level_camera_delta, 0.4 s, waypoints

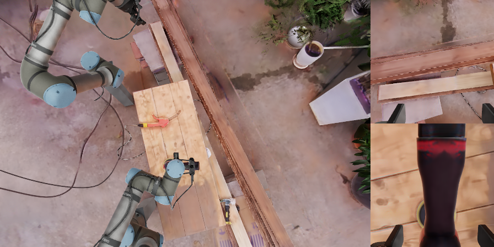R -47 1254 -30, 0 100 0, 2 0 -100, 87. L -220 1036 739, 45 88 12, 25 0 -97, 87. Camera 2148, 0 99 17, 100 0 0

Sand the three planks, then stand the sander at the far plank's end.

R500535499500500500500
